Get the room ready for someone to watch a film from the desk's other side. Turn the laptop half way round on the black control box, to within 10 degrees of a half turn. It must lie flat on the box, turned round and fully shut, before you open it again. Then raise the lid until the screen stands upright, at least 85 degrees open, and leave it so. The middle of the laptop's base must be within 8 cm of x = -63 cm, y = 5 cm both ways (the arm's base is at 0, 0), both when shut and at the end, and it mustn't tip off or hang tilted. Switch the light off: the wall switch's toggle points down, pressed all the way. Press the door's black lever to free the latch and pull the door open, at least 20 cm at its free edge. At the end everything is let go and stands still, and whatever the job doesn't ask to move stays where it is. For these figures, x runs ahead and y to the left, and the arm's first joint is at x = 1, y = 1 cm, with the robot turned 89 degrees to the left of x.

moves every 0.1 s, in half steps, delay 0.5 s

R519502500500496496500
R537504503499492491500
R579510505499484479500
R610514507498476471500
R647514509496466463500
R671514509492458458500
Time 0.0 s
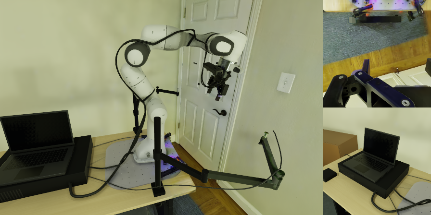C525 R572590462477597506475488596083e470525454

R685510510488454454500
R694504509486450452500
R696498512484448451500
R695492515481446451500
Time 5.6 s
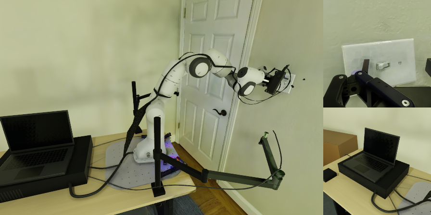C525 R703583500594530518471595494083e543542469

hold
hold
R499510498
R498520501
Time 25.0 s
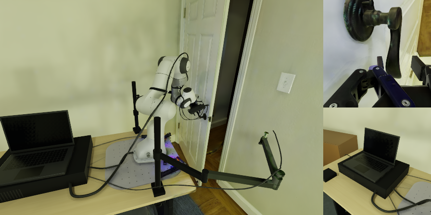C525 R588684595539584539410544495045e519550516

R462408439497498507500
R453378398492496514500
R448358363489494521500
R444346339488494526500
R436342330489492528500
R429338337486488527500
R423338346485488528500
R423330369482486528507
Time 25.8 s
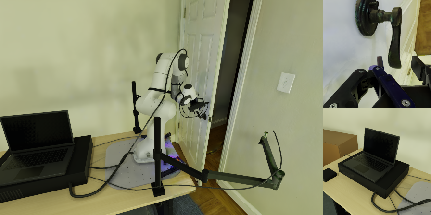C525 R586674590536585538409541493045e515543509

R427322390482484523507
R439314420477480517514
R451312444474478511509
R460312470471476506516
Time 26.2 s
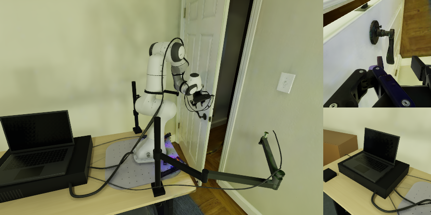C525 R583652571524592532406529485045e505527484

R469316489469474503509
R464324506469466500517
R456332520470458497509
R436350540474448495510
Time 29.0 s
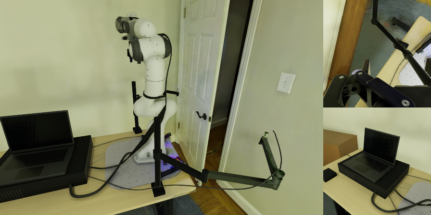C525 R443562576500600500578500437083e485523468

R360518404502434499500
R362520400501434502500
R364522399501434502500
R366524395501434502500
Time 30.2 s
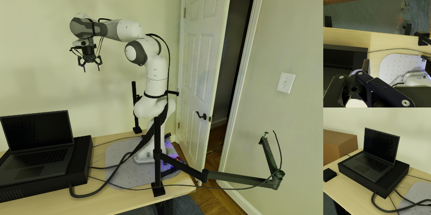C525 R377568524501600499590500543083e477523465

R380556384494466509500
R381558381492468510500
R380560379489470509500
R386558385489476509500
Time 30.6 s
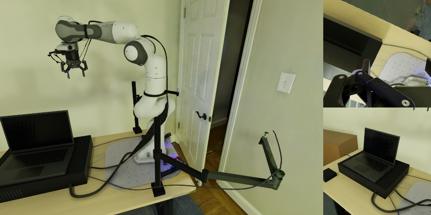C525 R358574499499600494571505570083e471525468

R390556392489480509500
R402548410491486508500
R412540423493488507500
R428530446494494506500
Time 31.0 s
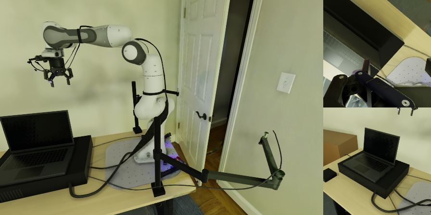C525 R342582477496599488555512583082e463528473

R441524462496498505500
R456516483
R468510494502506503500
R475506501505508504500
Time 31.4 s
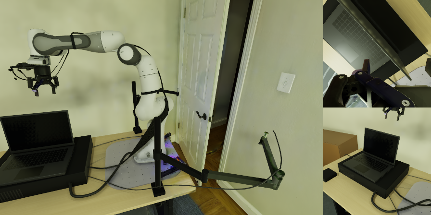C525 R330589461495598481542519588082e454533479

R480504505507508503500
R482504504507508503500
R483506503507508503500
R487508501506506501500
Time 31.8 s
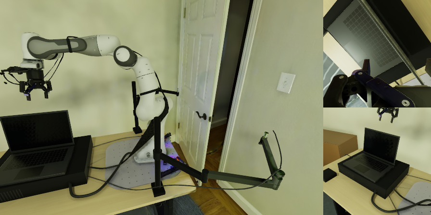C525 R325591455495597477538523589082e448536481

R491506501
R494504501
R497500502
hold
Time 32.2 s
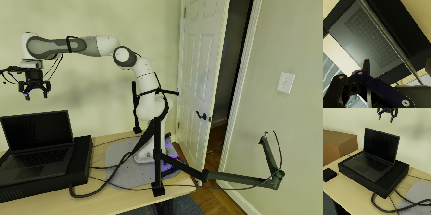C525 R324591456494597478540522589082e447537481

hold
hold
hold
hold
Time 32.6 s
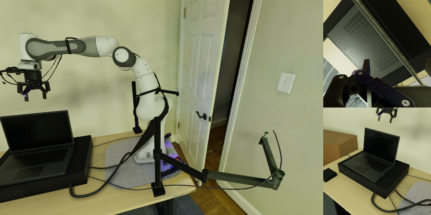C525 R323592455494598480541521589082e446537481

R499516498
R494532494
R485562488497498499500
R478588483
R479600482497500499494
R485600483499500498494
R492590484500500500486
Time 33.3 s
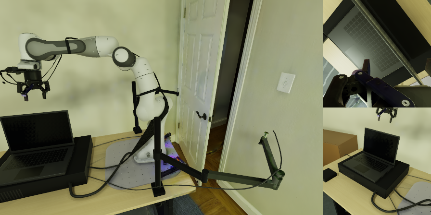C525 R322593455494598480541521589082e445538481

R497582488503500501490
R501566490503502501488
R505556492503502501495e499504510
R506536499503502501460e503502508
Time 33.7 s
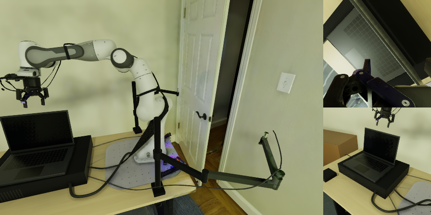C525 R319605452494597477540523589076e442541483

R507520500503502501460
R508510502502500499460
R509504504500500500460
R509504504500500500460
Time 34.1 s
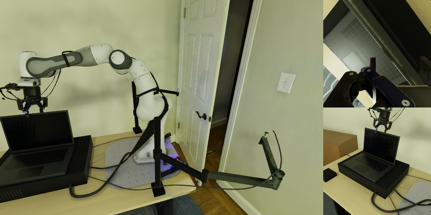C525 R317614450494597477540523589063e440543484

R509504504500500500468
R509504504500502500475
R510504501499502498476
R510504501499502498476
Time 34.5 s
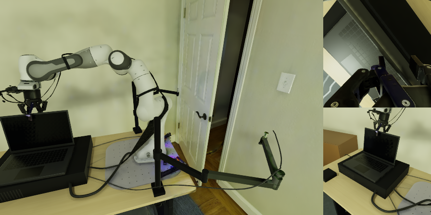C525 R317617450494597478540523589036e439544485

R512504500
R512504500
R512504500
R512504500
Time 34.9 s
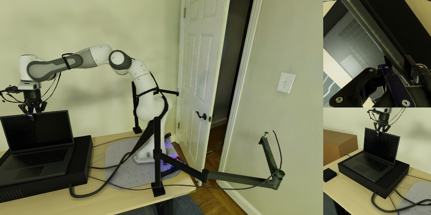C525 R317617450493597478540522589024e440544485

R512504500
R512504500
R512504500
R512504500
R512504500
R512504500
R512504500
R512504500
R512496493504502500490
R515486486509502499490
R519468469518502503490
R524452455526502505490
R525438446532504506490
R524426445532504506490
R522424456528506506490
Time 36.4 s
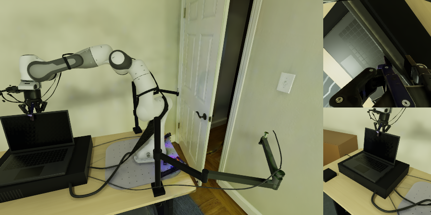C525 R317617450493597478539523589024e440544485

R514426465520506506490
R506438480513508506490
R501448490508506505490
R500454496503506505490
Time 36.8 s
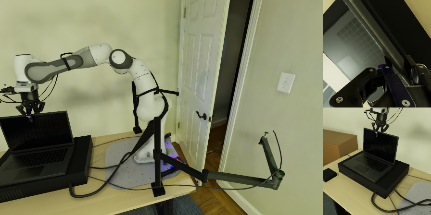C525 R319615444492599490537512592023e441541481

R498456497503506505490
R498456497503506505490
R498454497503506505490
R498456497503506505490
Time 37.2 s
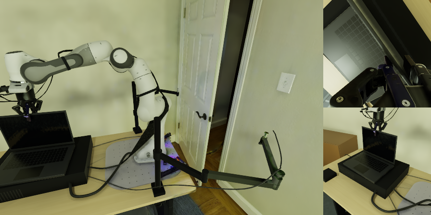C525 R321612441491600497537506593022e443539477

R497458499502506503490
R494466501500504504490
R489476505
R487486506
R487496506
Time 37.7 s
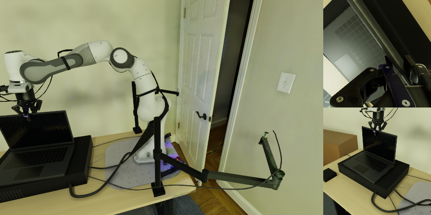C525 R321611440490600499538505593022e443539476

R487502506
R489504502
R491504501
R491506501
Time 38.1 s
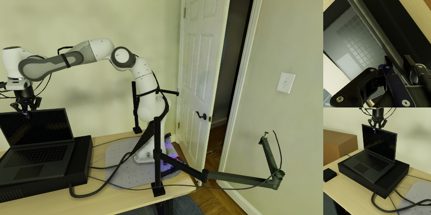C525 R322606439489599500540504592022e445537474

R491506501
R495506503498502501490
R499506503498506501490
R507506507498514501490
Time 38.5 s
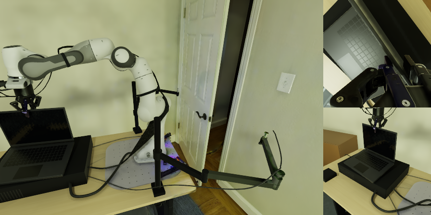C525 R322606440489599500540505591022e445537474

R515506512498522501490
R526506519500536500490
R538506523501544502490
R552506527503554501490
R564508531506558501490
R571510531506562501490
R577512532508564502490
R578514531508566502490
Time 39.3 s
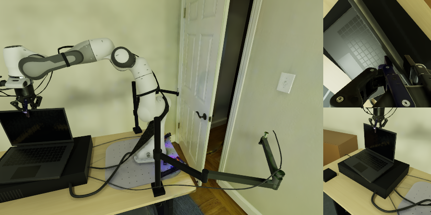C525 R322606441489599499550506586022e446536474

R580516530510568501490
R580518530509568499490
R579518528509568499490
R580520526509568499490
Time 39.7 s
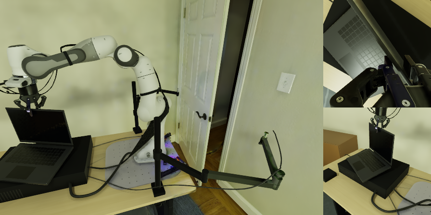C525 R328605442490599500571507570022e451533471

R579520524509568499490
R577520518509568499490
R576522516511568498490
R573522511511568498490
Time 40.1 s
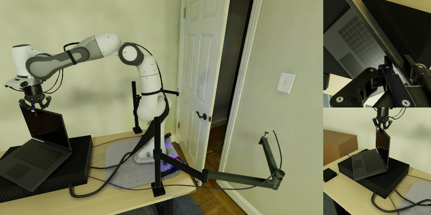C525 R335605441491600503588507547023e458529467

R572524507510568496490
R571524501510570496490
R570522494508570495490
R567522491510570494490
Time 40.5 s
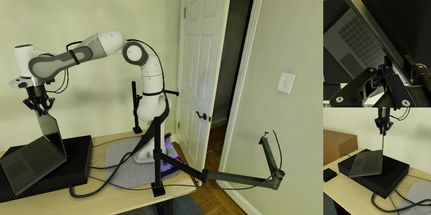C525 R342605438492600505598507519023e464526463

R566524489509568492490
R565524490511568491490
R564524489510568489490
R564526489511570488490
